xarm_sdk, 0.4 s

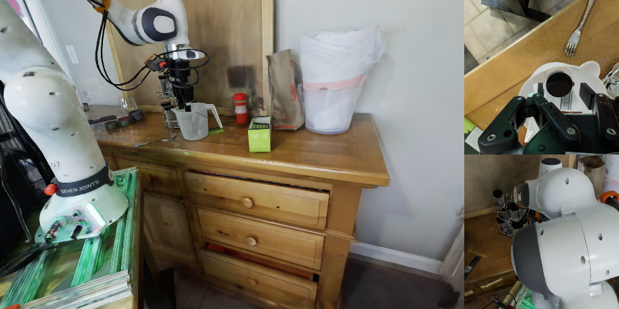R 309 258 123, -8 -1 -100, -26 96 1, 57. Camera 220 -598 344, 26 85 -46, 94 -33 -9
arm.set_servo_cartesian([309.2, 257.8, 122.8, 179.4, -4.6, -164.7])
arm.set_gripper_position(548)

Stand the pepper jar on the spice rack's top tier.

arm.set_servo_cartesian([314.4, 258.9, 93.0, 180.1, -4.1, -163.9])
arm.set_gripper_position(541)
